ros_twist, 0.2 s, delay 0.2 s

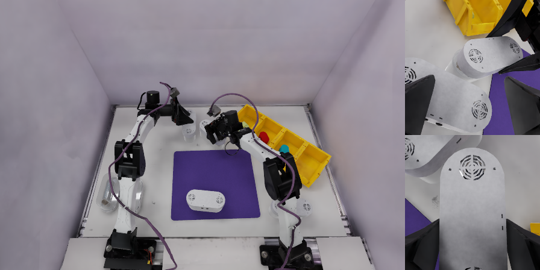R 522 -14 90, 56 58 -58, 72 -70 -1, 70. L 575 107 142, 21 -96 -18, -84 -28 47, 86. Camera -83 6 989, 55 3 -84, 4 -100 -1

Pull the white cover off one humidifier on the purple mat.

right_twist: {linear: {x: -0.002, y: -0.001, z: 0.001}, angular: {x: 0.00, y: 0.00, z: 0.00}}
right_gripper: {position: 0.030}
left_twist: {linear: {x: 0.000, y: 0.000, z: 0.000}, angular: {x: 0.00, y: 0.00, z: 0.00}}
left_gripper: {position: 0.087}
